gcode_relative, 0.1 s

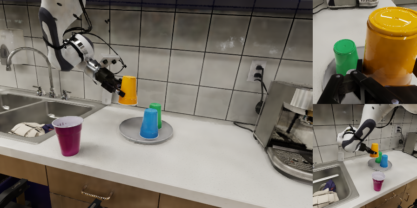R 628 -22 307, -12 -89 -43, -99 12 2, 76. Camera -15 -265 476, 94 16 -29, 20 -98 9

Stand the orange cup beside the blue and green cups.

G91 G1 X4.2 Y2.8 Z-11.9 A0.2 B-0.1 C-0.2 S75.9
